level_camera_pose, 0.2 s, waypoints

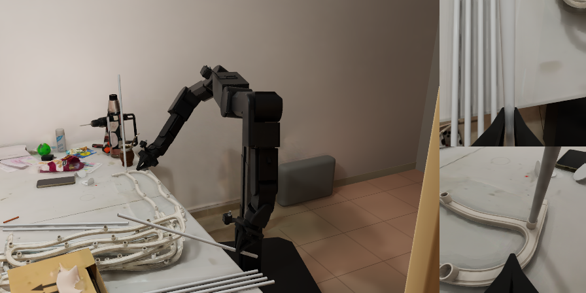R -409 885 2109, -59 45 -68, -76 -2 65, 0. L 60 826 1284, -45 88 -14, -30 0 95, 9. Base. Camera 910, 0 34 94, 100 0 0
R398721777441545432424498565000 L515706571455588486470500595009 B500500500

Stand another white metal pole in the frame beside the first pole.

R399723777443547432423499564000 L517703577444581485475501597000
